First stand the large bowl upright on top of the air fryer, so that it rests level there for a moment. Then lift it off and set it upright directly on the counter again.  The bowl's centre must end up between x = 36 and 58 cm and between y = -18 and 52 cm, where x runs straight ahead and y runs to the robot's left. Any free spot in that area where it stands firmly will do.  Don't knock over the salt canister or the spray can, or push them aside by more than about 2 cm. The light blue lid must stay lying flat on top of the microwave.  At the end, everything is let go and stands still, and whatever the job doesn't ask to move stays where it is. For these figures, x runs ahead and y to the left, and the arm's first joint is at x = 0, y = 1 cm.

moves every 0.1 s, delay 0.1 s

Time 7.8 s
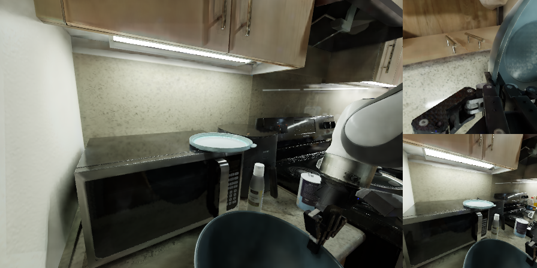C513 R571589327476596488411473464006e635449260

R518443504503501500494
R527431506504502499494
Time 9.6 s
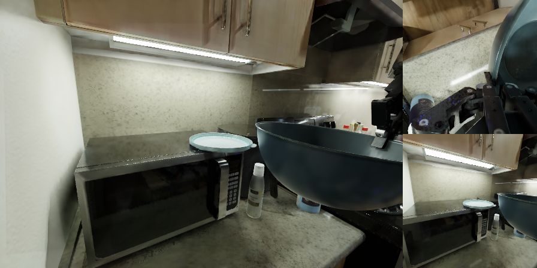C513 R604528338471596495406471483006e649461224

R508497510500504496494
R506497509500504497494
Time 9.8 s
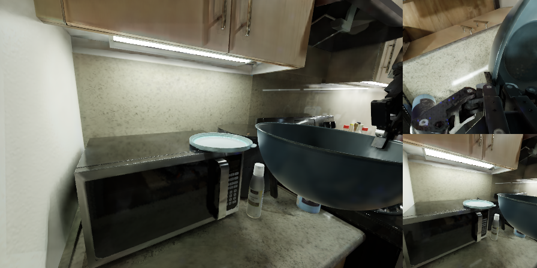C513 R605528339473596495405472485006e649461225

R504498507500503498494
R502499504
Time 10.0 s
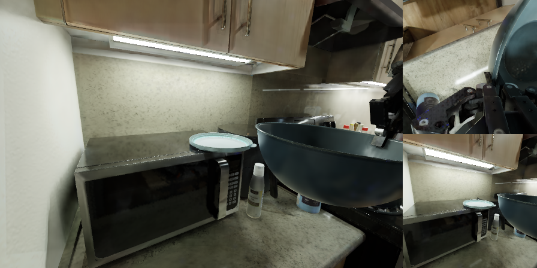C513 R605528340474596496405473487006e648460226

hold
hold
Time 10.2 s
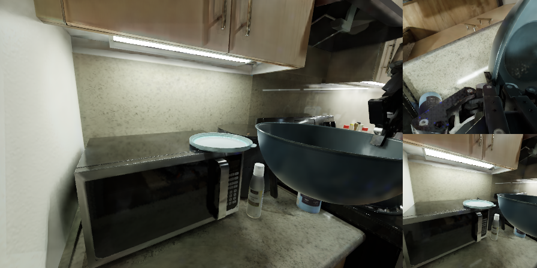C513 R606528341474596496404474487006e648460226

hold
hold
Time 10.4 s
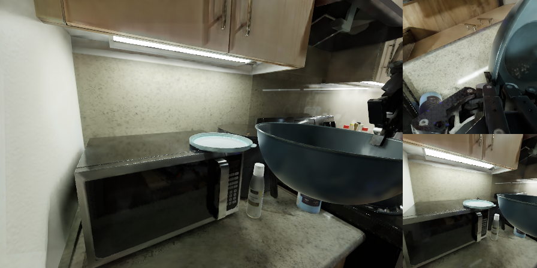C513 R606528341474597496404474487006e648460226

hold
hold
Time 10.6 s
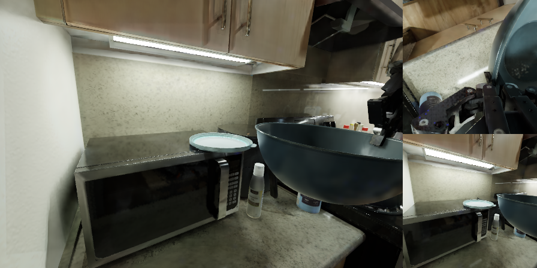C513 R606528341474597496404474487006e648460226

hold
R506491505501503500494
R512483511501507500494
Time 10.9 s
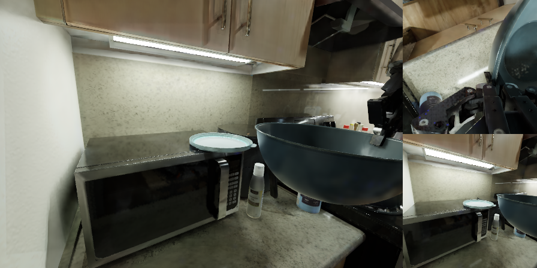C513 R606527341474597496404474488006e648460226

R520470521501514501494
R525460529500519501494
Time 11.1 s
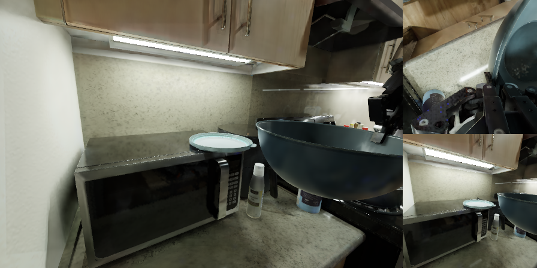C513 R608524344474597499404474493006e647460226

R526458535499523501494
R525459539498525501494
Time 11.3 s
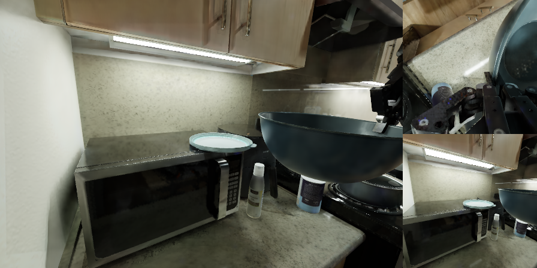C513 R612517348474596503404474504006e645459227

R521466540497526500494
R517471541497526500494
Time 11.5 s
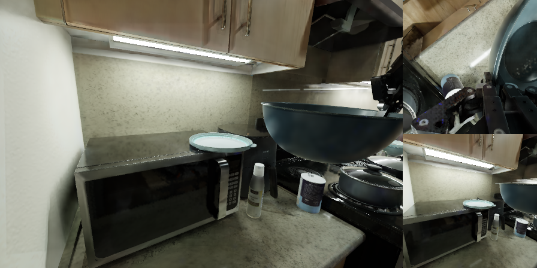C513 R616511353474596507405473517006e643457229

R510477544497525501494
R505481548498524501494
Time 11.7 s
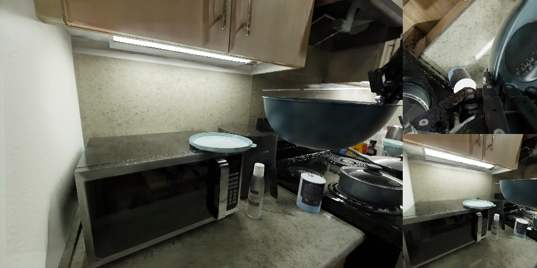C513 R618507359475596510408474530006e641456233

R500486541498519501494
R491492544500515501494
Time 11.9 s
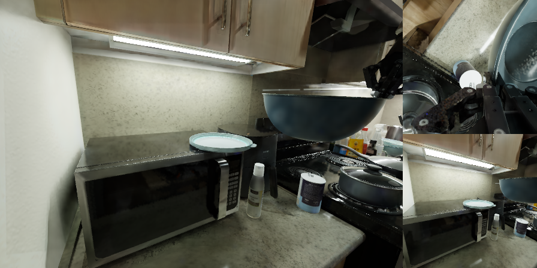C513 R619505364477597511412475540006e639454237

R483495548501513502494
R478497552502513502494
